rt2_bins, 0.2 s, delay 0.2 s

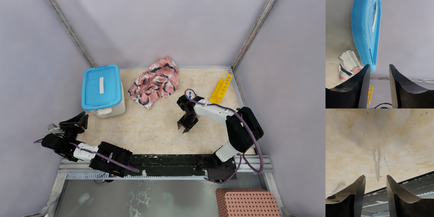R 186 -117 60, -6 7 -100, -70 -72 -1, 31. L 216 423 215, 100 5 -7, 7 -1 100, 28. Camera -108 -23 859, 48 3 -87, 0 -100 -3

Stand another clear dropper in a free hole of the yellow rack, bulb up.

0 128 128 122 128 127 127 166 128 128 128 128 128 128 173
